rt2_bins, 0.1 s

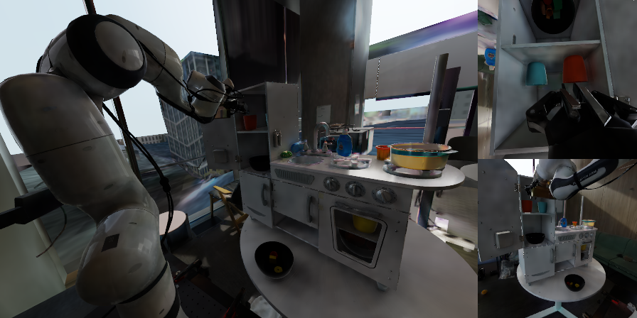R 683 156 710, 88 -17 -44, 21 98 4, 26. Camera -75 -370 681, 75 61 -24, 60 -79 -11

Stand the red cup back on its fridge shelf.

0 121 129 129 128 128 128 179
